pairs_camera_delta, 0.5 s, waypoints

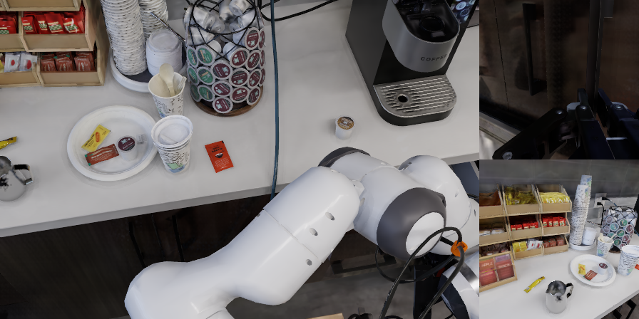R 452 211 1334, -16 -37 91, -9 -92 -39, 14. Camera 1107, 0 -55 -83

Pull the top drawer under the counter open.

position x=+13 y=+61 z=-40 rotation rx=-1.3 ry=+0.8 rz=-0.4 grip=-14
